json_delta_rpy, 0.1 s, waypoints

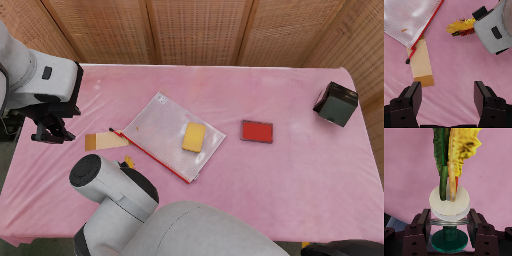R 260 147 94, -15 -15 -98, 58 -82 3, 35. L 414 259 391, 0 0 -100, -100 -2 0, 50. Camera 230 -12 851, 37 1 -93, 4 -100 1

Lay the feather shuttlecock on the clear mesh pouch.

{"right": {"position": {"x": 40.7, "y": -13.5, "z": 6.4}, "rotation": {"roll": 0.2, "pitch": 2.6, "yaw": -0.8}, "grip": 0.01}, "left": {"position": {"x": -0.1, "y": 0.0, "z": -0.1}, "rotation": {"roll": -0.4, "pitch": 0.3, "yaw": -0.1}}}
